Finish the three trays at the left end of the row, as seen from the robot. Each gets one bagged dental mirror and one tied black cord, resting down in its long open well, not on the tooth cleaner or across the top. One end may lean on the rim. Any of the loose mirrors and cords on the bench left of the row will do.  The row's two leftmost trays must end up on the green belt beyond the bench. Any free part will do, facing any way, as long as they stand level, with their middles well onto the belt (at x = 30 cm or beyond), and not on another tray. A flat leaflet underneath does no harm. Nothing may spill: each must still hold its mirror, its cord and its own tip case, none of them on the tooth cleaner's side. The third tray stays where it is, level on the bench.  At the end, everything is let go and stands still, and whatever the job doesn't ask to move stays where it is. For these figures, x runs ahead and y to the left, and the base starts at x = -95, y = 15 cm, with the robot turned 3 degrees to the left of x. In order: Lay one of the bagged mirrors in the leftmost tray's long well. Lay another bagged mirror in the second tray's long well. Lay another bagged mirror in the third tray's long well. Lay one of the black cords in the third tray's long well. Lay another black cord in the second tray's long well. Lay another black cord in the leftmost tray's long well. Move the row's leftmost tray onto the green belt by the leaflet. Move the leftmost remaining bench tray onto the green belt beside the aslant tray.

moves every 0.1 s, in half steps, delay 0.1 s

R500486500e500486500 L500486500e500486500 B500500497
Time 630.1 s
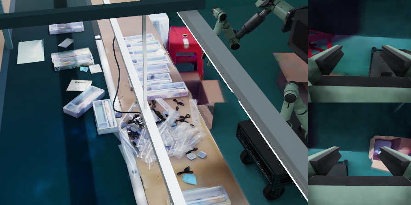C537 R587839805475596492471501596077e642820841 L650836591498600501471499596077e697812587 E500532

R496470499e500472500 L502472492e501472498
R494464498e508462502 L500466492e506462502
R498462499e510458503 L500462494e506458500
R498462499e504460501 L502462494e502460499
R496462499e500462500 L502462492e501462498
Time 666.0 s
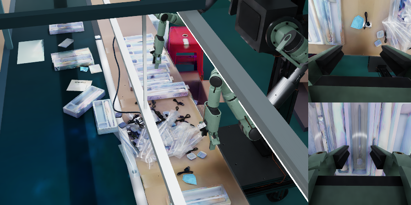C537 R503830784485599496478500597047e568777833 L560793561498600501472499596077e607770556 E485554

R502456490500504500500
R515470460500514496500
R525486434502524494500
R536494405502532492500
R542498387500538490500
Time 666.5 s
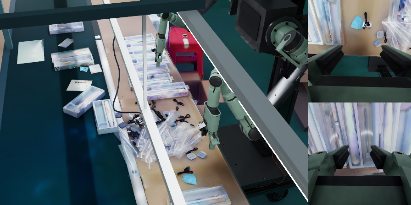C537 R507823774488599499492500600047e562779822 L560793561498600501472499596077e606770556 E485554

R546498379498538488500
R546498379498538488500
R546498379496540488500
R546498379496540488500
R546498381496540488500
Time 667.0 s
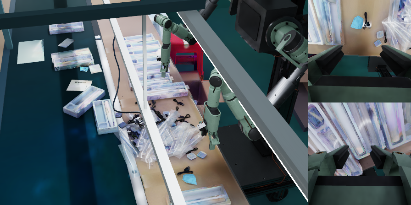C537 R519823744499600501530500595047e561784789 L560793561498600501472499596077e606770556 E485554

R548496381494538490500
R548496381492538490500
R546498381492540490500
R546498387492538492500
R544498391492536492500
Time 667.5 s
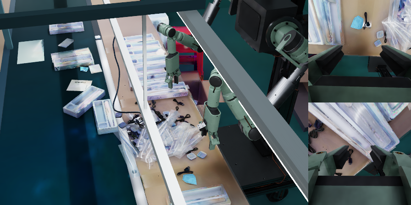C537 R531823714507600494563500577047e569782763 L560793561498600501472499596077e606770556 E485554

R531498422494524494500e511488466
R519498450496514496500e490494494
R506500480498506498500
R502498494
hold
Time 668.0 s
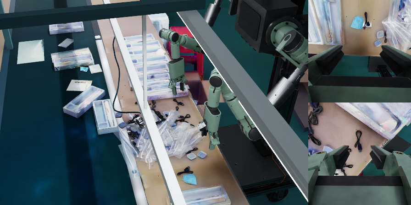C537 R537823699510599489576499565047e573780755 L560793561498600501472499596077e607770556 E485554

hold
R496508500500502500495
R494518500500506500495
R494538500500506500500
R496556500502504500500e491514536
R498558502e487514542
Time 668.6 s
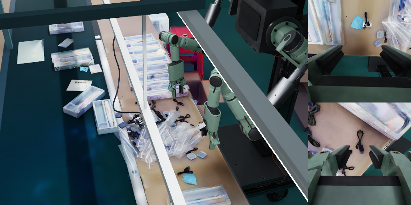C537 R536828698510599489578500563043e574781756 L560793561498600501472499596077e607770556 E485554

R498552504
R498538502
R500526500
R500514500e484504524
R502506500e478502526
